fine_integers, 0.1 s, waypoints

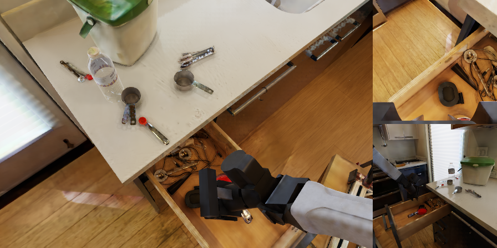R 389 116 -33, 39 50 -77, 78 -63 -1, 37. Camera 370 238 615, 34 -30 -89, -64 -77 1
38878,11595,-3306,-24445,-11671,-8687,3653

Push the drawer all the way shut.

35788,10748,-2194,-25840,-10499,-8101,0
